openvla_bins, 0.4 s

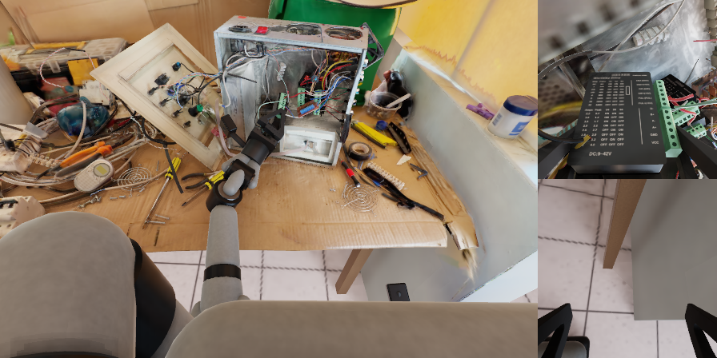R 325 345 709, 15 -7 99, 98 -14 -16, 89. L 19 -149 671, 49 -80 36, 26 -26 -93, 70. Base. Camera 497, 1 -68 -73

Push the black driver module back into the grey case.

128 128 128 128 128 128 252 129 120 131 129 129 128 142 128 128 129
